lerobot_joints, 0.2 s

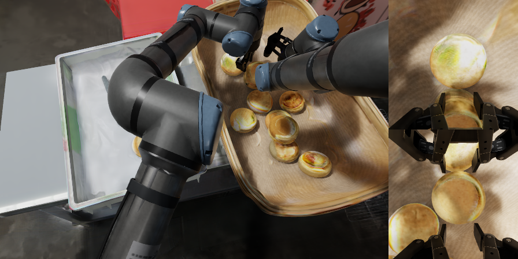R joints -83 -135 -100 -20 98 -50, 700 -306 76, 24 17 -96, 84 -54 12, 48. L joints -115 -162 -37 -65 87 -82, 758 -215 78, 7 -10 -99, 83 -54 12, 49. Camera 72 -11 894, 45 0 -89, -2 -100 -1
{"right_j1.pos": -82.6, "right_j2.pos": -135.4, "right_j3.pos": -99.8, "right_j4.pos": -19.6, "right_j5.pos": 97.8, "right_j6.pos": -50.2, "right_grip.pos": 54, "left_j1.pos": -114.7, "left_j2.pos": -161.9, "left_j3.pos": -37.4, "left_j4.pos": -64.7, "left_j5.pos": 86.5, "left_j6.pos": -82.2, "left_grip.pos": 56}

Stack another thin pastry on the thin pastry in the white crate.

{"right_j1.pos": -83.0, "right_j2.pos": -132.7, "right_j3.pos": -100.8, "right_j4.pos": -21.2, "right_j5.pos": 97.8, "right_j6.pos": -50.6, "right_grip.pos": 55, "left_j1.pos": -114.8, "left_j2.pos": -159.8, "left_j3.pos": -38.3, "left_j4.pos": -65.7, "left_j5.pos": 86.6, "left_j6.pos": -82.6, "left_grip.pos": 55}
